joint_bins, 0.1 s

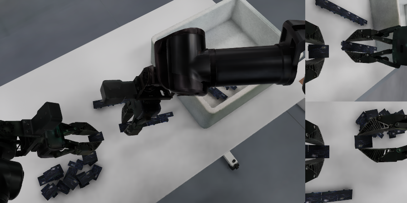R joints -65 -36 78 -95 -41 57 27, 479 -53 59, 13 41 -90, 95 -30 0, 26. L joints -50 27 -55 -62 9 1 -74, 486 37 77, -16 -71 -68, -97 23 0, 26. Camera 172 55 834, 38 -25 -89, -55 -84 0

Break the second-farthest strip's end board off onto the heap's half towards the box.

130 130 130 133 131 123 128 0 137 140 132 109 131 136 136 0
